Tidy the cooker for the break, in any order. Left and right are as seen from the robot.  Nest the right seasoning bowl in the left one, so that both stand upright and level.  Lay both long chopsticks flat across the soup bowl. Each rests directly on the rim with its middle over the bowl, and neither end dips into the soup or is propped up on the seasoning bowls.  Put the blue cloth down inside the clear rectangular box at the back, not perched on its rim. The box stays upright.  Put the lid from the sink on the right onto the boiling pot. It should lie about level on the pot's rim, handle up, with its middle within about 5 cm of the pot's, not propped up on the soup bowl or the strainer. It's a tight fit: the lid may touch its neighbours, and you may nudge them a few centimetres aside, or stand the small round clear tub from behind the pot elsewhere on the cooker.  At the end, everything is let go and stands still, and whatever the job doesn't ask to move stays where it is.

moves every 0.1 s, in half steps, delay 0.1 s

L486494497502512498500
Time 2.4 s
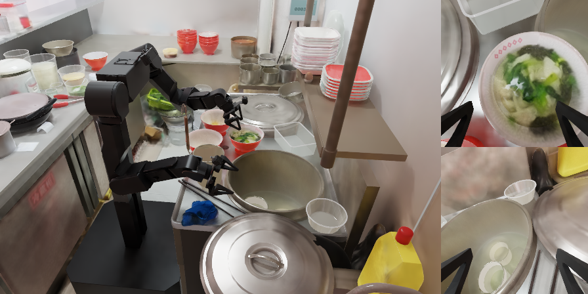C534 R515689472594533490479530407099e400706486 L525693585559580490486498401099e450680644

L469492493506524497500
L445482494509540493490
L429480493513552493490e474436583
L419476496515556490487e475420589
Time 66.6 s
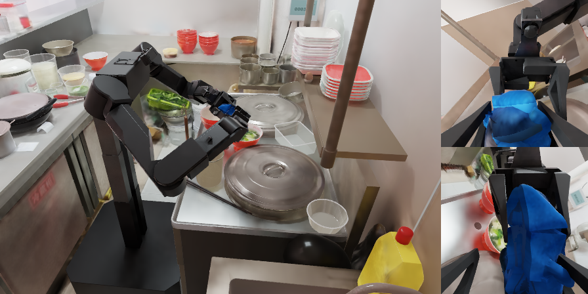C534 R512654526494529595560425527083e461645430 L509645526536491407442576470054e468668642

R501478454 L487510495
R506478421494500499500 L494512497
R513478394486504497500 L502508504
R511496368466506499500 L528508521502488504490
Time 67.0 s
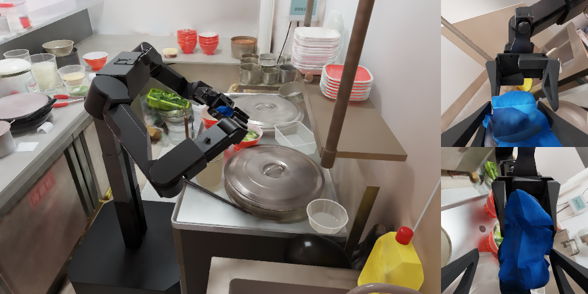C534 R510652519488529595559425530084e458641426 L507646524533492406440575473054e468669641

R498520360450502503500 L550514535507478507490
R488532363444500506500 L576528557512466515490
R484536367442500506500 L598536576514456521490
R481554391446500505494 L618544591516450522490
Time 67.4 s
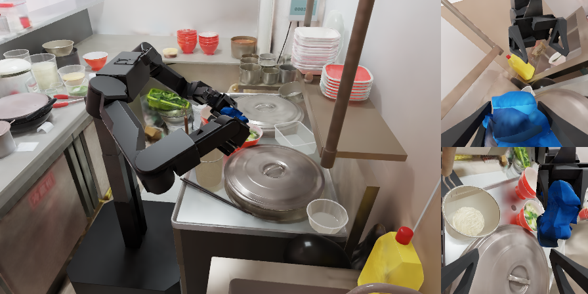C534 R507657494484559579560442555084e453626418 L515650529547500412439572467054e467669642

R477568416450500505494 L618544591516450522490
R473592452456498506480 L618540591516448522490
R471608475462498506484 L618536591516448522490
R473614495466498505476 L618526589516446520490
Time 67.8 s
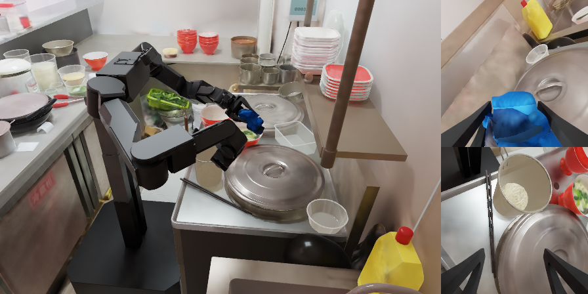C534 R503673481481581555560465572065e453619417 L535661544572521434440566455054e467668643

R469626509469496509485 L617518587516446520490
R475606515475494507482 L612516575514448523490
R483586508478498504491 L614514575514446523490
R492556499484500502491 L615512579514442523490
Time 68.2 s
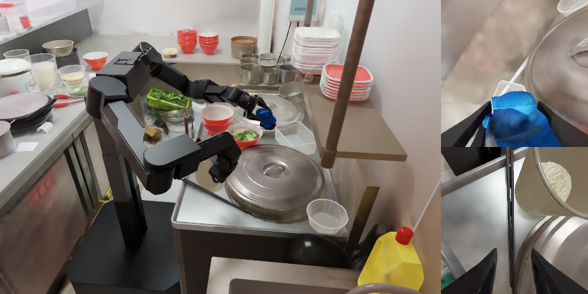C534 R497696482476590536558483580037e458627421 L556668560585542469448564443054e473665639

R494542499490500503500e516508515 L613512581515442525490
R503520492494504501500e511494507 L609512579517444524490
R507504489 L607512582517444524490
R521492488498506496500 L592512571514452521490
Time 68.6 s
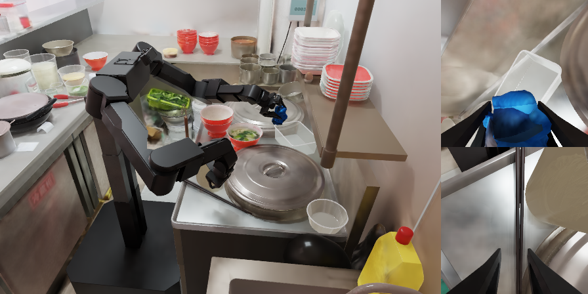C534 R494704484473591531557490582031e460630424 L576671574581558508461563433054e484659627

R519492488 L575514561514458519490
R515494490 L551514547510470515490
R515494490 L538506536505478510490
R513494493 L521500528502486504490
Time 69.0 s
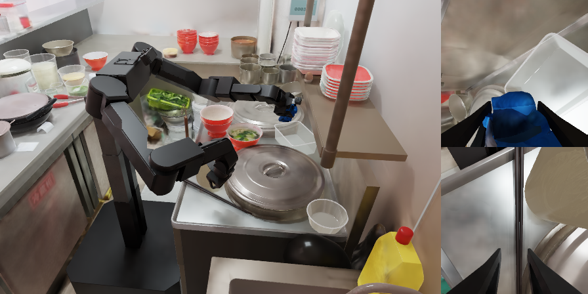C534 R495704483474592530558490581031e460630424 L588674583569566530470564429054e493651617

R510494495e504488500 L512496517502494502490
R504498498e504490500 L505492510
R501500494 L507488507
R498504496 L507488505
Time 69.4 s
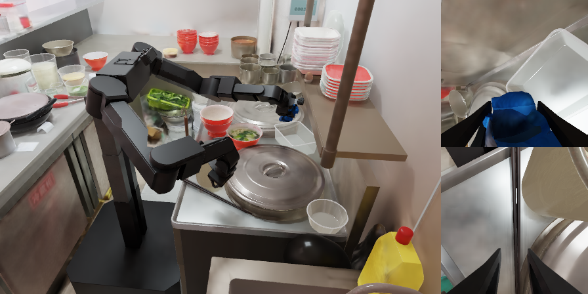C534 R496703483476592531559489580031e461628424 L590675585567567533472564429054e494650615

R498504496 L507488505
R498504496 L505490506
L502494504
hold
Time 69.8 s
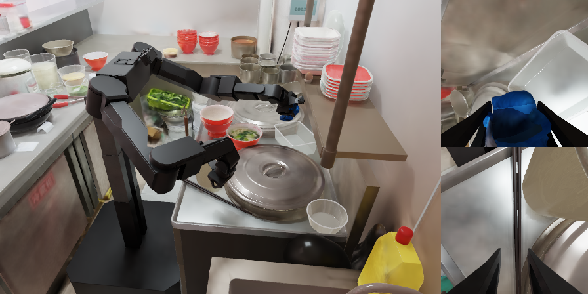C534 R496703482475592530558489580031e461628424 L590674585567566534472564429054e494649615

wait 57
L504526498501506506490
L510552495503514514490
L512580499504516522490
L513592491502518524490
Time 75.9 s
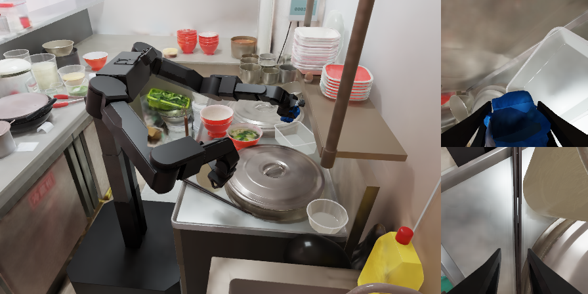C534 R496703483475592530558489580031e461628424 L592679586566568530464565432054e495648614

L509582489502514520490
L503568492501508514490
L500556496501504508490
L498550496501502506490
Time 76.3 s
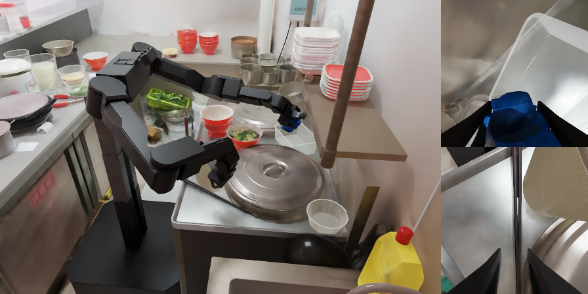C534 R496703483475592530558489580031e461628424 L595693585562574525452561438054e496647610

L495546492
L495544490
L493532491
L491522493
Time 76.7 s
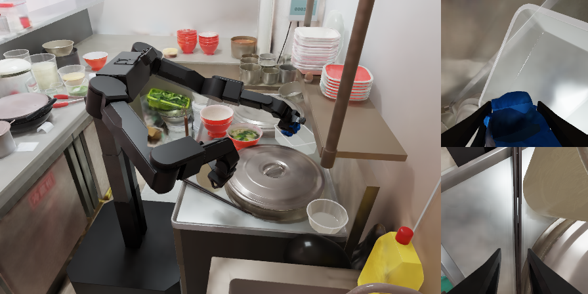C534 R496703483475592530558489580031e461628424 L595699585561575524450560438054e497647607

L495512492500500502526
L495510490500500502526
L495512490500500502522
L497508490500502500505
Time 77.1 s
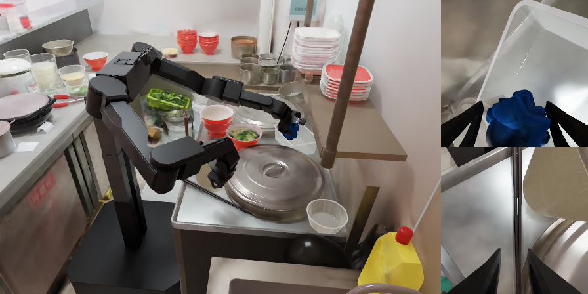C534 R496703483475592530558489580031e461628424 L595700585561576525450560437076e497647607

L497506494
L498506500
L498506500
L498506500
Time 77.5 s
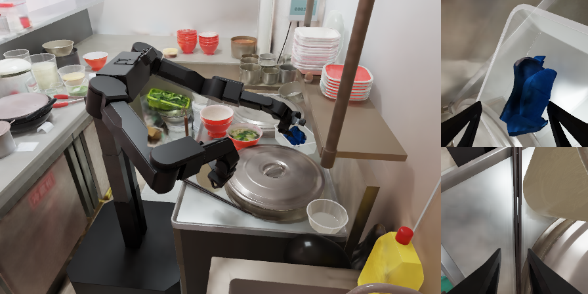C534 R496703483475592530558489580031e461628424 L595700584561575525450560438078e497647606

L498504500
hold
hold
hold
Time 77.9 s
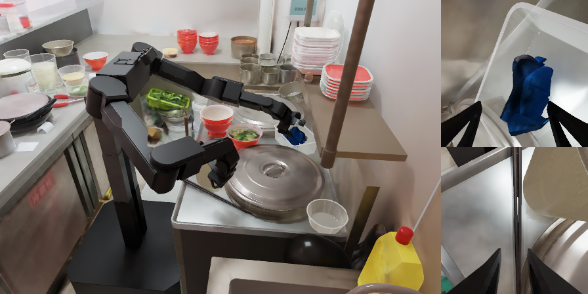C534 R496703483475592530558489580031e461628424 L595701584561576525450560438078e497647606

hold
hold
hold
hold
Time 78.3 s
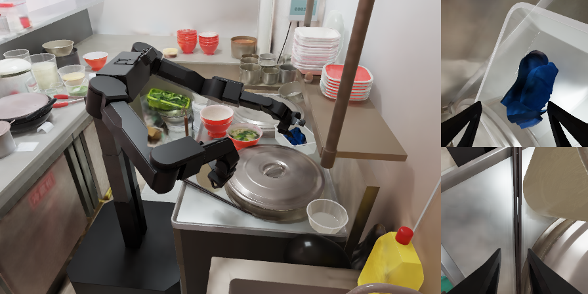C534 R496703483475592530558489580031e461628424 L595701584561576525450560438078e497647606

R505526508502498500500 L489480495
R510552515504496498500 L479460492
R506572516502498500500 L476438486496504496500
R494582525502496504500 L476426504495502494500
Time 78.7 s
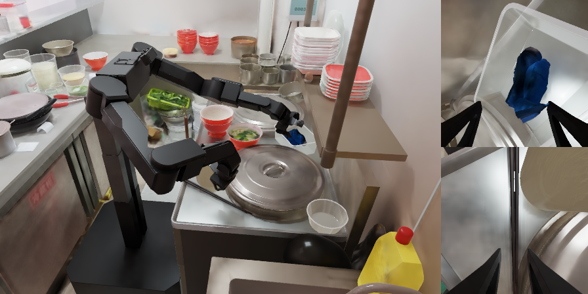C534 R499708482478592532558486580031e461630425 L591698581559576527449561439078e495649609

R496574522 L477424530495506490500
R500564516 L470432543493512489500
R497550512 L464436582492516485500
R495542511 L459436607492520483500
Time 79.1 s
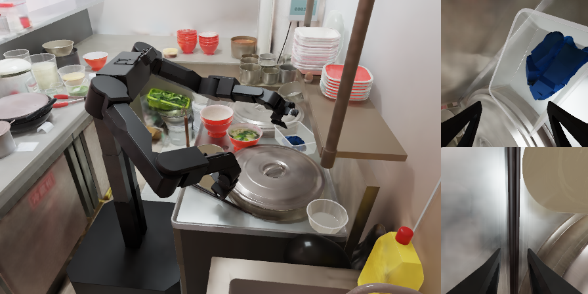C534 R499720485478592533557485581031e463637428 L585687585564574521448561441078e490651623

R495526511 L458432619494518482500
R495516513 L459432613496518482500
R493510515 L464440584496516484500
R493510515 L467450572497512488500
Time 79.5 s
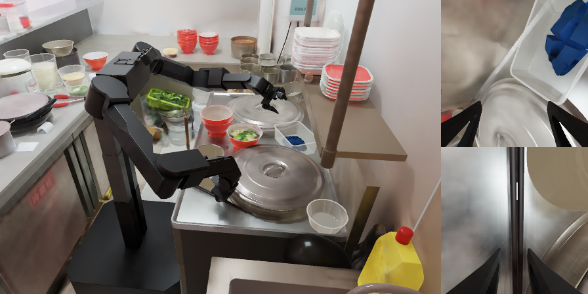C534 R499723484477592532558486580031e463639429 L577677606573568509446565446078e478650645

R493508515502498502470 L477464549495510492500
R494508517502498502470 L484472542497506492500
R495506513502498500485 L490480525
R497506508500498500490 L493490515
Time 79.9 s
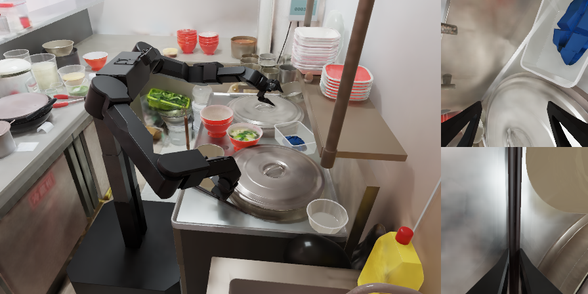C534 R499723485477592532557486581012e463639429 L574672614577564502446566448078e471647655

R495506507500498502490 L497490508
R495506507500498502490 L497490508
R494506505 L497490508
R494506501 L497490508
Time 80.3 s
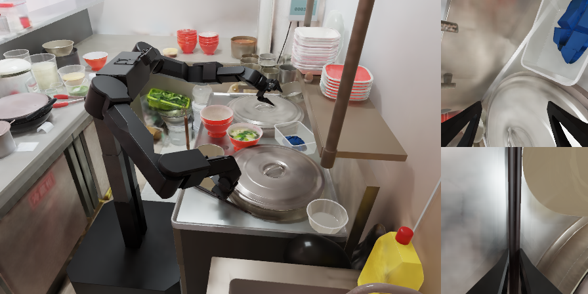C534 R499723486477592533557485581011e464639430 L573672614577564502446567448078e471647655

R494506501 L499492510
R494504499 L499494508
R496504498
R496504498
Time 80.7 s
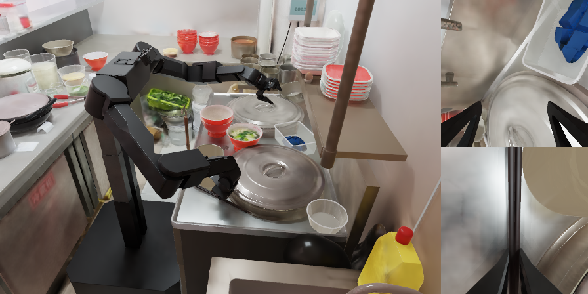C534 R499723486477592533557485581011e464639430 L573671615577564502447567448078e470646656

R496506498
R496504498
R496504498
R496504498
R496504498
R491486493
R486466485
R495438474508496495490
R514414464515494490490
R546388439516496482490
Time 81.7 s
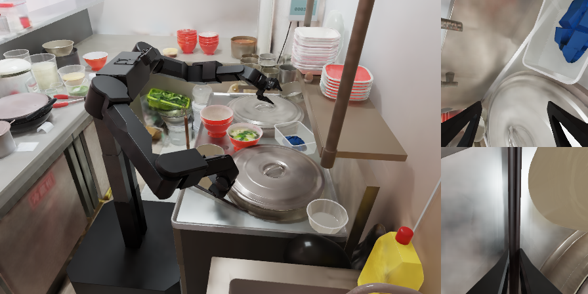C534 R496719485474590536554483582011e462637427 L573671615577564502447567448078e470646656

R566374435520492478490
R571376424518498480490
R578384418514506480490
R585392411510512481490
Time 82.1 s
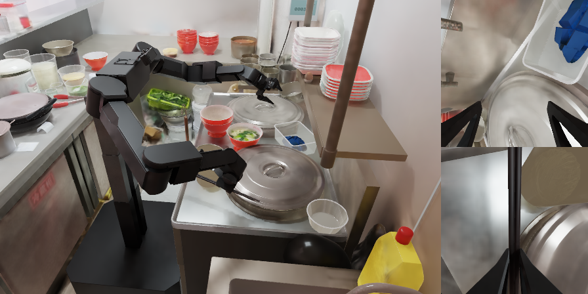C534 R505699476479585548546466582011e456624420 L573671615577564502447567448078e470646656

R590390413510514483490
R584400435509518485490
R580408456505522485490
R562422502503524492490
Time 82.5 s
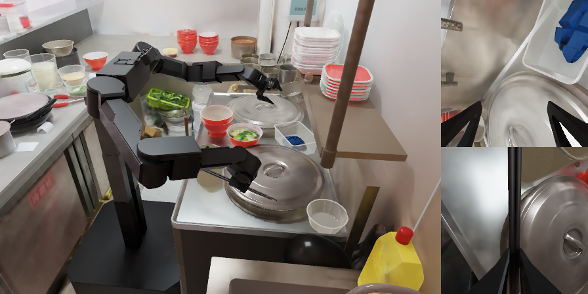C534 R518685464487584553550459576011e455617419 L573671615577564502447567448078e470646656

R556432537503526494490
R544448580500526498490
R537458603496530502490
R524466620498524502490
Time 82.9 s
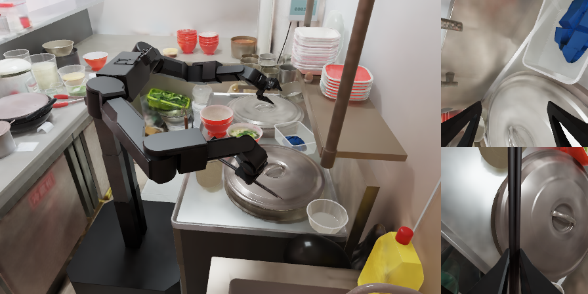C534 R526680470498586552569464563011e460617422 L573671615577564502447567448078e470646656

R515478627498522504490
R507488606501520506490e538550542
R511480589504516502490e530550541
R517476551498516500490
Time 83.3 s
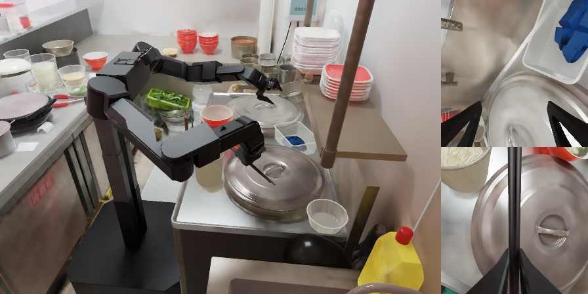C534 R527681492501588547580472552011e469627431 L573671615577564502447567448078e470646656

R518472542506516499490
R513482545506514499490
R516484535500516500490
R516484543500518502490e519462512
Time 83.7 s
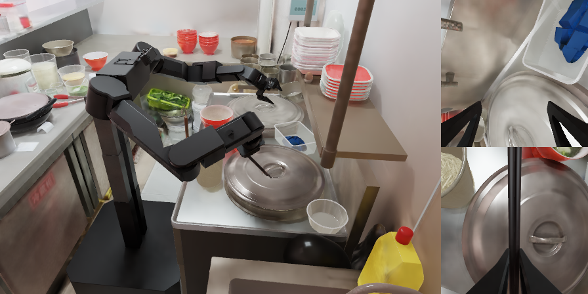C534 R528680502503589545586474545011e472635438 L573671615577564502447567448078e470646656

R517488549500520502490e523438512
R506498558486524505490
R509492588490532505490
R500498619492530505490
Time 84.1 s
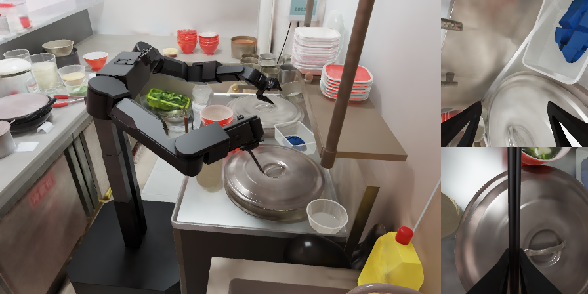C534 R530682515508590543595480524011e477630443 L573671615577564502447567448078e470646656

R490496638497530506490
R484496636498530504490
R482500637500532504490
R477504635503532506490
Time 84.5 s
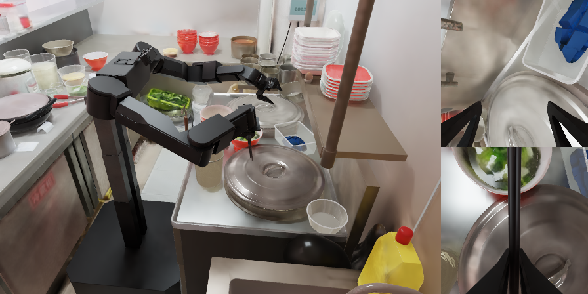C534 R531685540515592536599485496011e484632457 L573671615577564502447567448078e470646656

R479500635503530506490e522542600
R485494614502526504490e517530591
R494490597504522504490
R510484557502518500490
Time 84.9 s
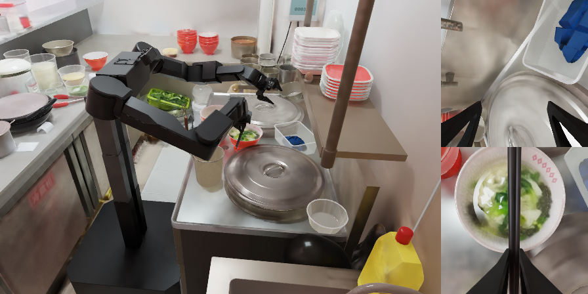C534 R525690565516593532596492475011e488641476 L573671615577564502447567448078e470646656

R515484533502514498490
R515484509502508498490
R512484501e506482499
R514482497e506480495
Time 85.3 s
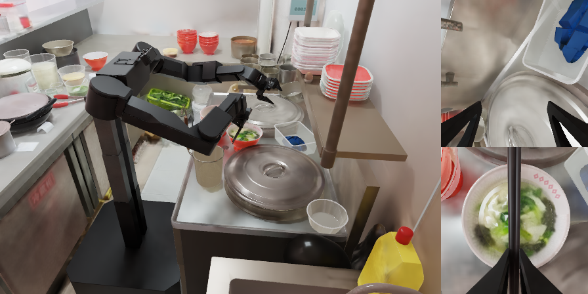C534 R525690572518594531594493468011e489642483 L573671615577564502447567448078e470646656

R514482495
R517478492
R517476492
R515480492
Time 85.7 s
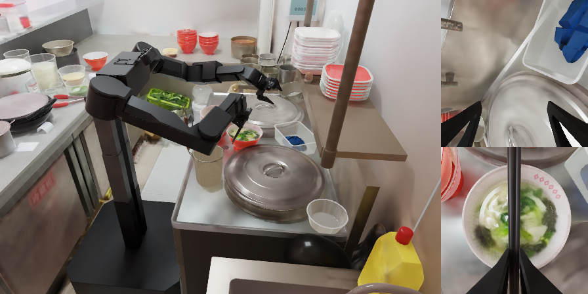C534 R526689572518593531594493468011e489642483 L573671615577564502447567448078e470646656

R508488497
R504496498
R502498496
R504498496
R502500496
R504500496
R502500496
hold
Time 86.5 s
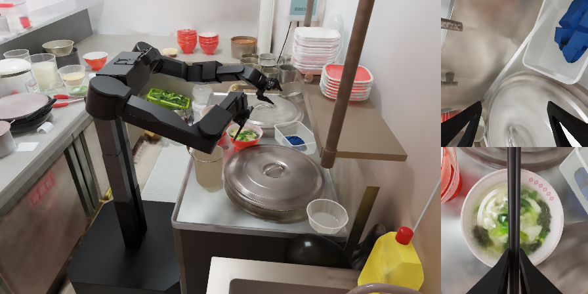C534 R527688572519593531594492467011e490640483 L573671615577564502447567448078e470646656

hold
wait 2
R504518500
R508536499502500496490
R508548497
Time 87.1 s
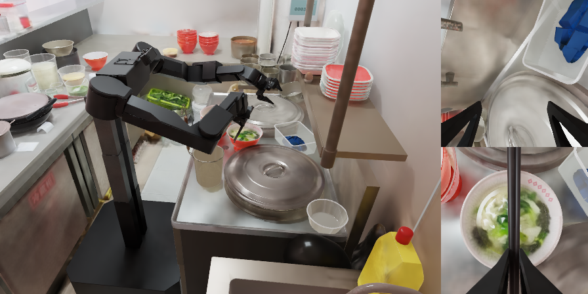C534 R528688572521592533594491467011e490641483 L573671615577564502447567448078e470646656

R499554494
R495550494
R496540498
R494534501
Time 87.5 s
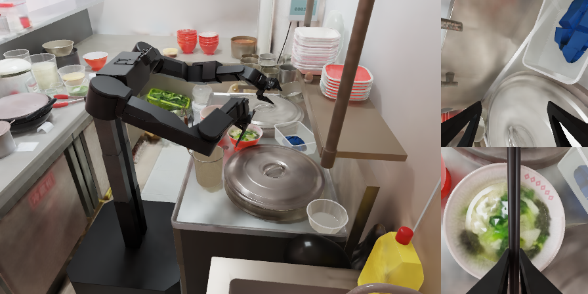C534 R529694572522592533594490467011e489643483 L573671615577564502447567448078e470646656

R494536501
R492528503
R490520505
R491514507
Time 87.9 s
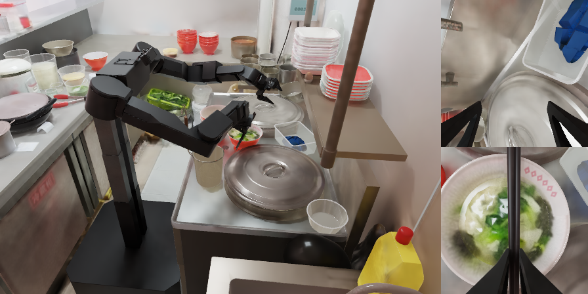C534 R530697571522592532594490466011e489644483 L573671615577564502447567448078e470646656

R490512505
R490512505500498500515
R491512507500498500515
R491510507500500500513
R494506503
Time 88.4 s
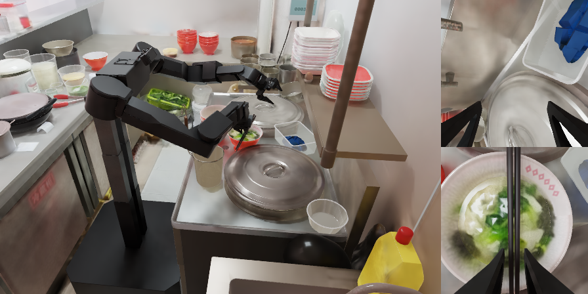C534 R530698571522592532593490466024e488645483 L573671615577564502447567448078e470646656

R496502504
hold
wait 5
R498478502
R498456502
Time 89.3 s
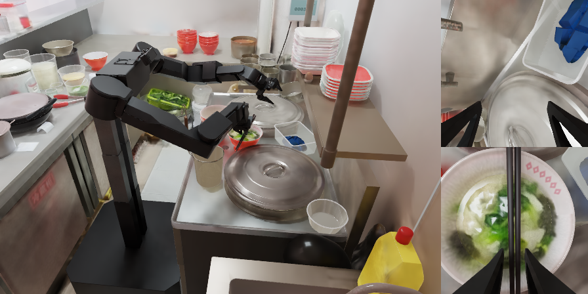C534 R529699571522592531593489466025e488645483 L573671615577564502447567448078e470646656

R502438498
R513430487
R527428453504508498509
R539434414502516498509
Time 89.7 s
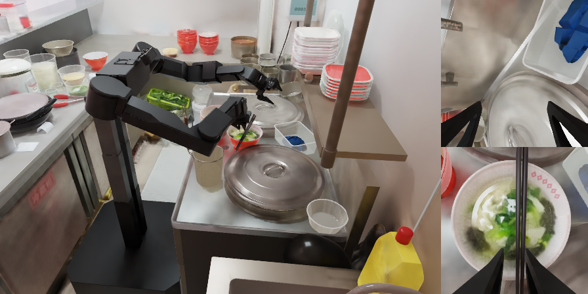C534 R527692571521593531594490468026e489642481 L573671615577564502447567448078e470646656

R549440385502520498514
R546436383502520498510
R538438400502516498511e490452423
R534442416504514496507e489450435
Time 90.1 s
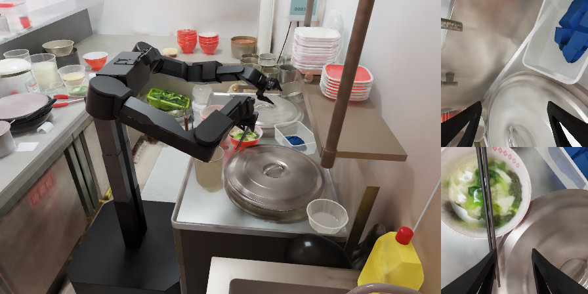C534 R533683552523593529590491457042e487638468 L573671615577564502447567448078e470646656

R530454435499510494506
R517472450500508498500
R508484475
R504486483
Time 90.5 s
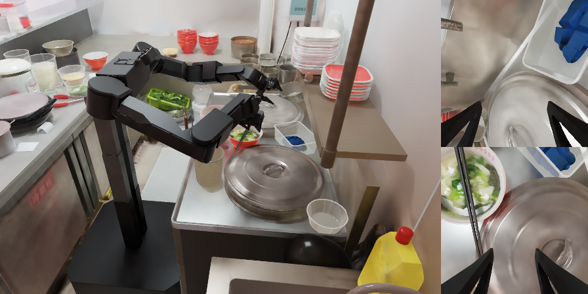C534 R538677542527592528587489452049e486632460 L573671615577564502447567448078e470646656

R505488487e499484492
R505490487
R509488485
R509488485
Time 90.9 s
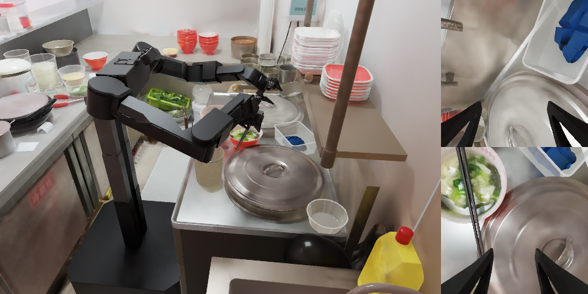C534 R537676542526592528587490451049e486631460 L573671615577564502447567448078e470646656

R507490489
R503492494
R502496498
hold
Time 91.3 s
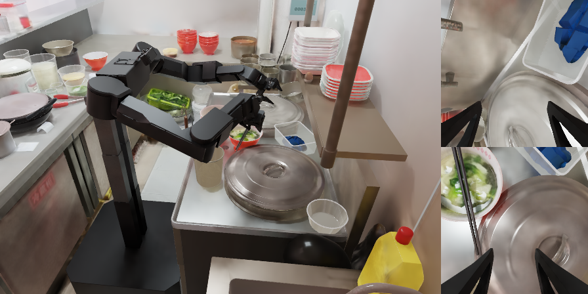C534 R538675540527592528586490451049e486630459 L573671615577564502447567448078e470646656

hold
hold
hold
hold
